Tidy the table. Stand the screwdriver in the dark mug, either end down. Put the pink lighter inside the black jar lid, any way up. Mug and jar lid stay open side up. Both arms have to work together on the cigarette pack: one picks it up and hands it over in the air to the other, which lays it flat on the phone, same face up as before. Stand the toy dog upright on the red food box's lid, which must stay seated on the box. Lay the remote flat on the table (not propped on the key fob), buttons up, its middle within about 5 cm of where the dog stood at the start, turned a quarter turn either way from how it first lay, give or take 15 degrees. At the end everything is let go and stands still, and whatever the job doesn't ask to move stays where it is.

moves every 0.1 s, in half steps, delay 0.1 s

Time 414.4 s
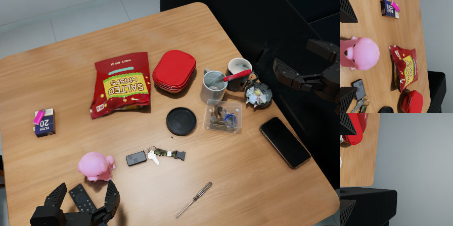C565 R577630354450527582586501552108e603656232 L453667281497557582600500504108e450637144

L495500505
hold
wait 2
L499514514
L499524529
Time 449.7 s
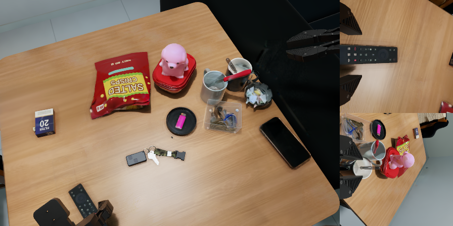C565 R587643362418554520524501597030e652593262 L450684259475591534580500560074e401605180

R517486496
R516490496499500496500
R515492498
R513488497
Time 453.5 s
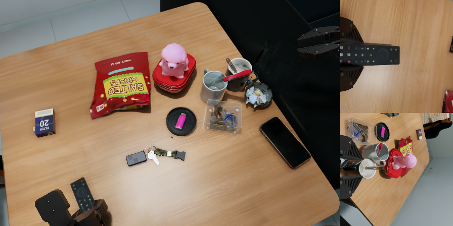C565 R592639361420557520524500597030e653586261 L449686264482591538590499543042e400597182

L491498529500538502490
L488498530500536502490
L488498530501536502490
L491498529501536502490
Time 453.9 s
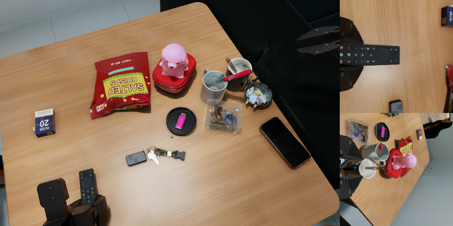C565 R592639361420557520524500597030e653586261 L449686269494591541599499517042e398590185

L490498531501536502490
L490498533502536500490
L492498533502536500490
L492498533502536500490
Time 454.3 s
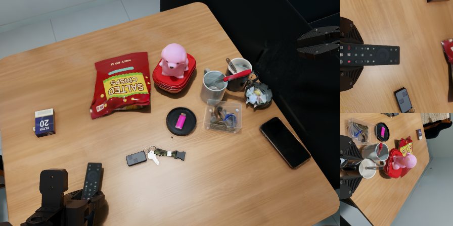C565 R592639361420557520524500597030e653586261 L449687274505591541599500489042e398592185

L494496533502534500490
L492496533502534500490
L496494534502534499490
L496494534502534500490e510556517
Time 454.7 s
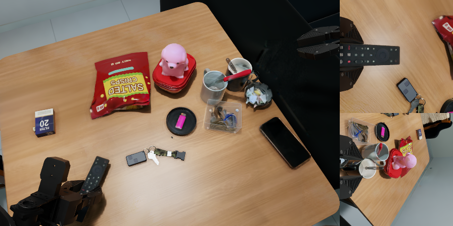C565 R592639361420557520524500597030e653586261 L448687279516591539593500462042e400602186

L499498531500536500490e509544523
L501498529500536498490
L500498527500536500490
L502502525500536500490
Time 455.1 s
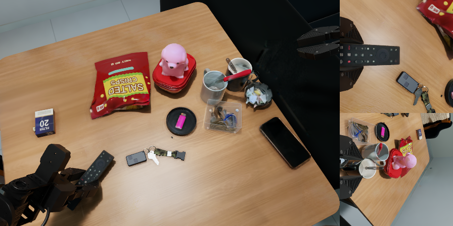C565 R592639361420557520524500597030e653586261 L447687284525591533579501439042e401609190

L503506528500536498490
L501514519500524498490
L501518511500512498490
L503516505498508500490
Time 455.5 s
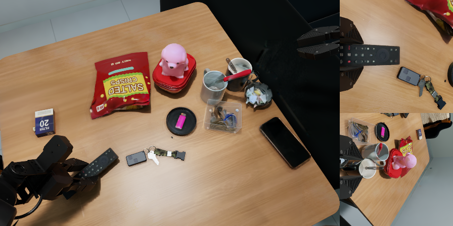C565 R592639361420557520524500597030e653586261 L447689288531591528566500425042e402611194

L502514507500508500490
L502510507500506498490
L501512504500506498490
L502512509500508500490
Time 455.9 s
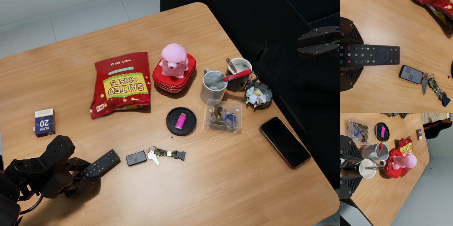C565 R592639361420557520524500597030e653586261 L447691289533591527562500422042e402613195

L503508505
L503502503
hold
hold
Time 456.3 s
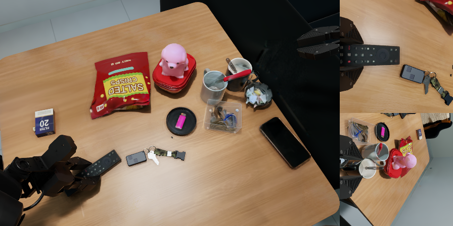C565 R592639361420557520524500597030e653586261 L447693289533591525560500420042e402613196

L501500502500498500520
L501500502500500500520
L502500500500500500518
L500500500500500500508
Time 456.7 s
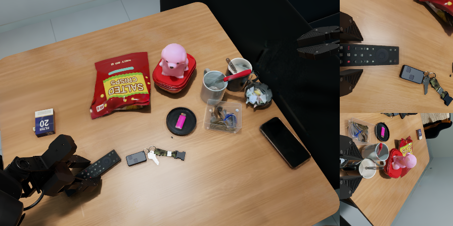C565 R592639361420557520524500597030e653586261 L447692289533591526561500420059e403613196

hold
hold
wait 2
L500482500
L500464500
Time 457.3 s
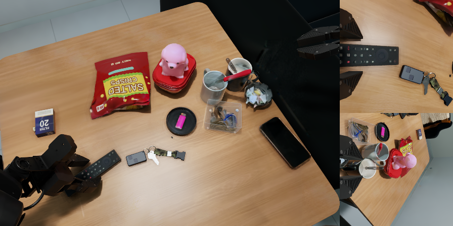C565 R592639361420557520524500597030e653586261 L448692289534591525561499420061e402613196

L487452511504492499500
L475454518507484498500
L460472527509472496500
L453488532510466492500
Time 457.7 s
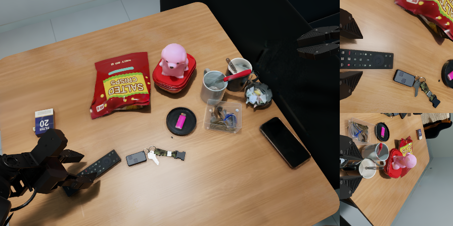C565 R592639361420557520524500597030e653586261 L444683293533588533569501428061e401610194

L447500532510464492500
L446500534512464493500
L449500533512464495500
L447500532512464495500
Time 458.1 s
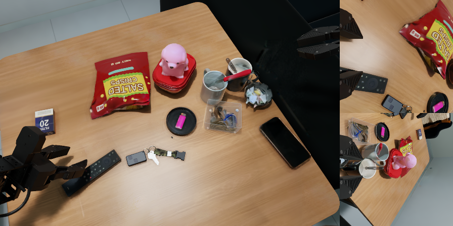C565 R592639361420557520524500597030e653586261 L435683300527583548586502448061e401609190

L449500533512464495506
L447502532511464497506e508522483
L449502533511464497509e512530484
L453502532514464495506
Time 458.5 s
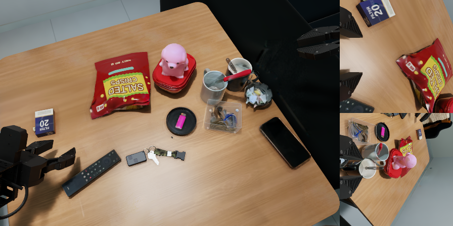C565 R592639361420557520524500597030e653586261 L424683307515578561596503472067e402611188

L451502531514464495509
L453502532514464495506
L457502531513468497510
L465502524511474499507
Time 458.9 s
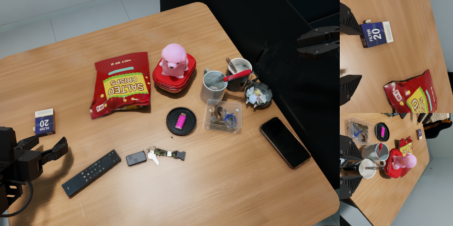C565 R592639361420557520524500597030e653586261 L415683314500571571600502497076e405618186

L472502520509478498505
L484500513504488499500
L487500509504490499507
L483498510504488499507
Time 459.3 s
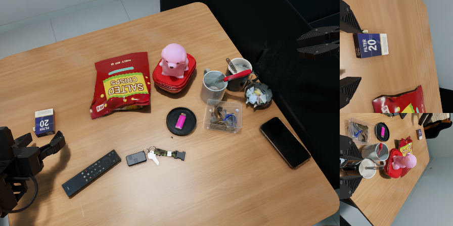C565 R592639361420557520524500597030e653586261 L411683317493568573600502508082e407623186

L485500511504488499505
L485500511504490499500
L487498511504490499500
L485498511504490501500
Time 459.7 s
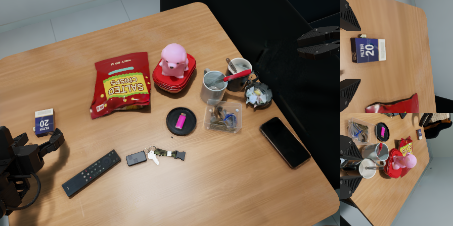C565 R592639361420557520524500597030e653586261 L408683319488566574599500516087e409626187

L487496511504490499500
L490496508504494499500
L495498503
L496498501
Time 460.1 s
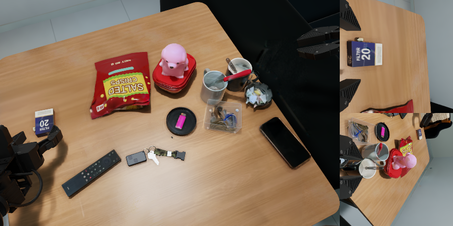C565 R592639361420557520524500597030e653586261 L406683321485564575598500520087e410628187

hold
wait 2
L494510517
L489522534
L494538532
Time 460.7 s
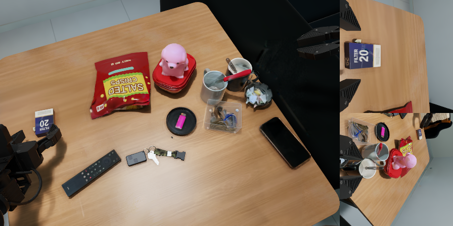C565 R592639361420557520524500597030e653586261 L405685324484564575598500520087e411629189

L497546520
L500532506
L501516504
L499508506
